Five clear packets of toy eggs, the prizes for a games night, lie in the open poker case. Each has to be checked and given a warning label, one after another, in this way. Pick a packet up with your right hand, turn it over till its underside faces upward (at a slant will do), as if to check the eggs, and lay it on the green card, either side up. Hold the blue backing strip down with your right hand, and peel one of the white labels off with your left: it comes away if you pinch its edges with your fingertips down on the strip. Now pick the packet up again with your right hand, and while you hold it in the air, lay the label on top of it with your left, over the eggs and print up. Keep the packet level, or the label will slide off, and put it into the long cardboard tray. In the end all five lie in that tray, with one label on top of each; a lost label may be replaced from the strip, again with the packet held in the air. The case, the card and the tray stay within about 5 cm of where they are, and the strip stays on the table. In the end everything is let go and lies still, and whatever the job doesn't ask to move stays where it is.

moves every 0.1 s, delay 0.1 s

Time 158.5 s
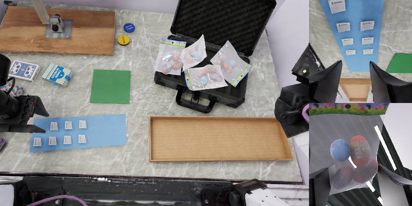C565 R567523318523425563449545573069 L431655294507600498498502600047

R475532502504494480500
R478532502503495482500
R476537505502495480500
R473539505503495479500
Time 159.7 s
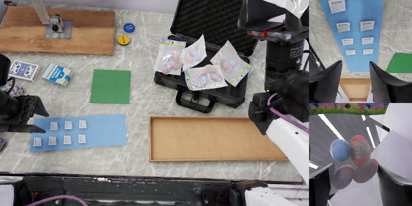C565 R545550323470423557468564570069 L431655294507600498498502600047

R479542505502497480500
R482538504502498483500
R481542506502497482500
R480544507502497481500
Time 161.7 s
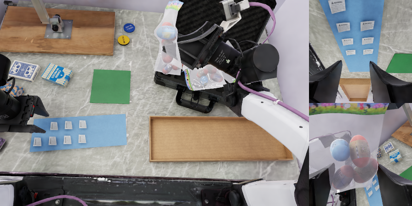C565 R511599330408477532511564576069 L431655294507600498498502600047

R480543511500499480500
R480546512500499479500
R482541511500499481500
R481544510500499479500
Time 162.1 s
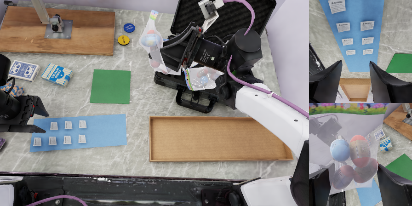C565 R504609332404493527518559579069 L431655294507600498498502600047

R481548510500499478500
R484542510500500480500
R483546510500500479500
R483549510500500477500
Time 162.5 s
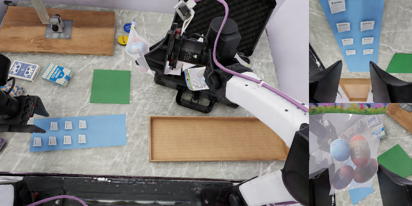C565 R497619333403509522523554581069 L431655294507600498498502600047

R486543510501500479500
R485546509501499478500
R486548508501499476500
R488542508501500479500
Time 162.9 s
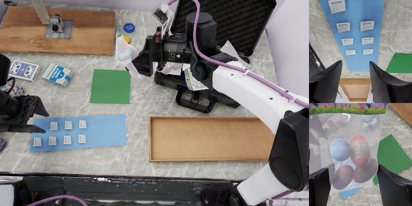C565 R490629336405526518529547583069 L431655294507600498498502600047

R487545507501499477500
R488547506501499476500
R490541507502499478500
R489544506502499477500
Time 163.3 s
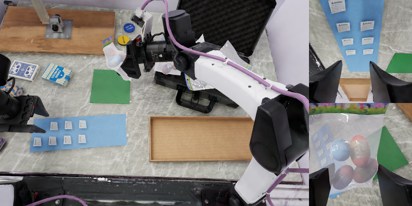C565 R483640338411543515534539586069 L431655294507600498498502600047

R490546505502498475500
R492539506502499478500
R493542505501499478500
R497542502501499479500
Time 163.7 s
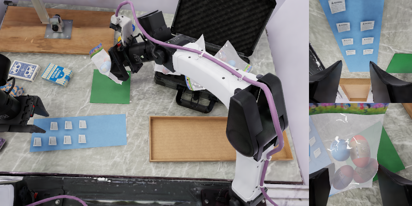C565 R476650340419558513536530588069 L431655294507600498498502600047

R499535504501500482500
R501533502501500485500
R504529501500501488500
R505525502500501490500
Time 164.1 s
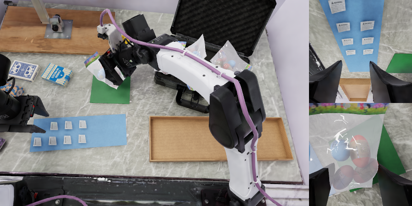C565 R473660341428568511537525590069 L431655294507600498498502600047

R505518502500502492500
R505516501500502494500
R505513500500502495500
R505513501500501496500
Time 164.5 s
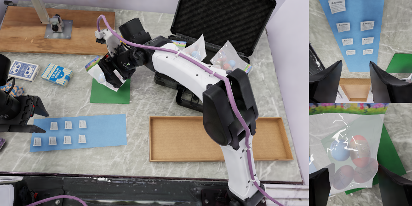C565 R473665341431571511538523590069 L431655294507600498498502600047

R505516501500501497500
R505518501500501497500
R504518500500502497500
R504517501501502497500
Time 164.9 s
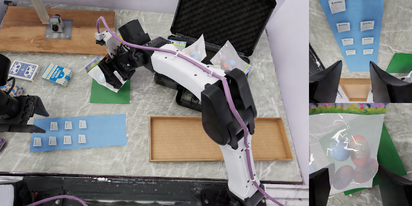C565 R473666341431572511538523590069 L431655294507600498498502600047

R505516500500502497500
R506516499500502497500
R506516498499502497500
R506516497499502496500
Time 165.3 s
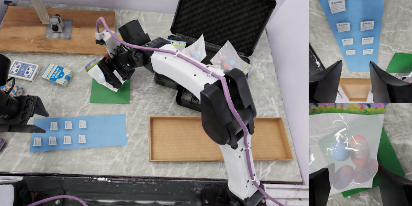C565 R473667342431571512538522590069 L431655294507600498498502600047

R506515498499502496500
R506513498499501497500
R504509498
R502504499
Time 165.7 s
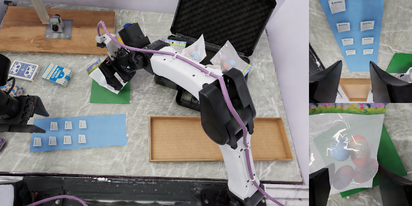C565 R474670341433573512539522589069 L431655294507600498498502600047

hold
R499498501
R500498501
hold
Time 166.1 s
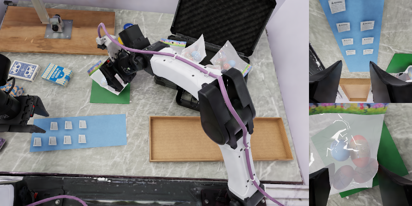C565 R474671341434574512540521589069 L431655294507600498498502600047

hold
hold
R500499500500500500519 L504503502
R500499500500500500519 L507506504
R502491501500500500516 L511509506
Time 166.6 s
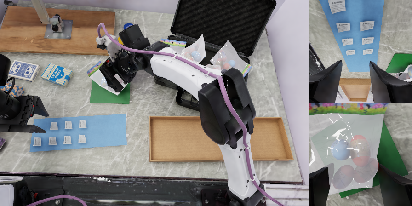C565 R474671341433574512540521589079 L431655294507600498498502600047

R505484501 L513512508
R510470501 L514515508
R513456500 L513516509
R511455500 L510514507
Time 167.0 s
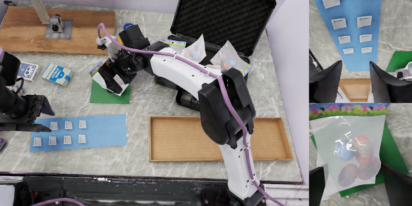C565 R475671341434575511540522589087 L435657295507600499500501600047

R507441497503499503494 L509512507
R504434491505498504494 L508512507
R502433486505498505488 L509513506
R499431482506497505488 L509514506
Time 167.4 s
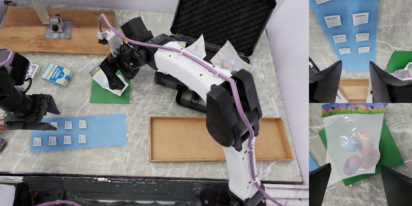C565 R477662340434575512539521590081 L437659297507600499499501600047

R496433478506497505488 L510513505
R493436472506496504488 L510513506499499500500
R495449477504497503488 L507511504
R495456473505498503488 L507512504
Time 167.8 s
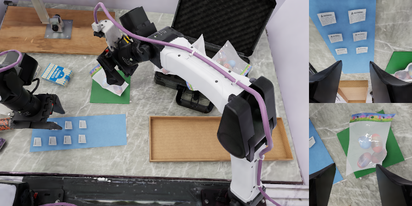C565 R475648335431571513535518592064 L440661299507600499500501600047

R496462468506498503492 L508512504
R495465459506498503495 L510513505
R492479454506498504500 L510514505
R489491457507499505500 L510514505
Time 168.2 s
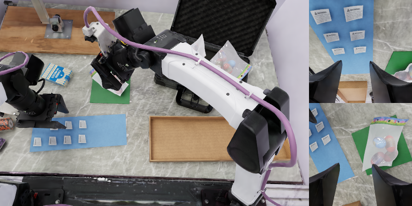C565 R473641325429570512530514594053 L442663300507600500500500600047

R490503462507501506500 L510514505
R492501478505502505500 L507511504
R492504486506503506500 L507512504
R490506490507502508500 L507512504
